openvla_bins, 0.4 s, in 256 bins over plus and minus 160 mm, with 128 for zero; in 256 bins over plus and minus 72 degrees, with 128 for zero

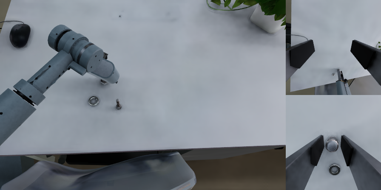R -138 -68 666, 6 13 99, 90 42 -11, 38. L -400 -436 605, 25 27 93, 90 -42 -12, 88. Camera 631, 6 -40 -91

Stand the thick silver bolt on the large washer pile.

129 127 128 127 128 128 28 128 128 128 128 128 128 254
